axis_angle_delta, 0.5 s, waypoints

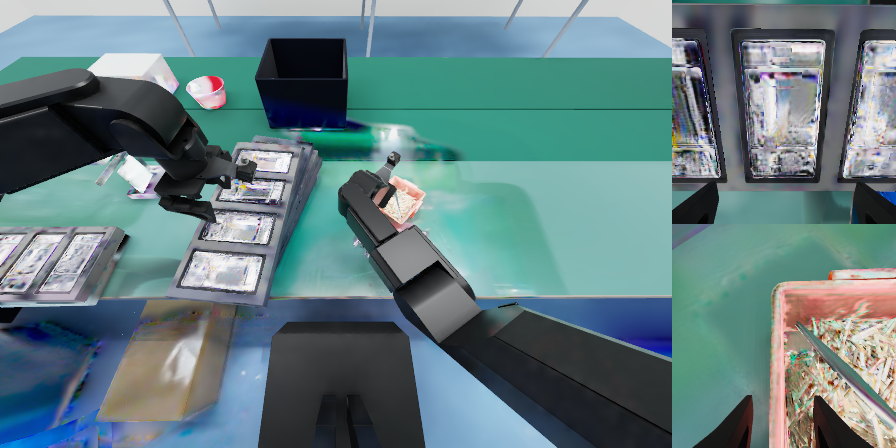R 629 -122 55, 50 -44 -75, -66 -75 -1, 33. L 454 249 244, 0 0 -100, -100 9 0, 76. Base. Camera 217 23 573, 49 0 -87, 0 -100 0

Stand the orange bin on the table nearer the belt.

right position: 0.0 0.0 0.1; rotation: -0.79 -0.45 -0.42 0.1; gripper: 0.0
left position: 0.0 0.1 0.0; rotation: -0.92 0.40 0.00 0.9; gripper: 7.6
